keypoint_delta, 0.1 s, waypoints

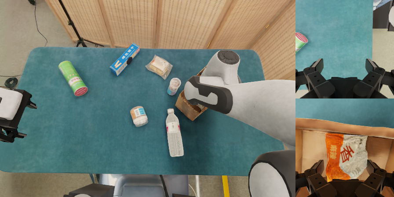R 263 770 317, 1 100 0, -61 0 -79, 85. L -383 521 126, -1 100 -2, -10 -2 -99, 85. Camera 817, 0 93 36, 100 0 0

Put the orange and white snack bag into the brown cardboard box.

R498500498486499518482501510 L500500500
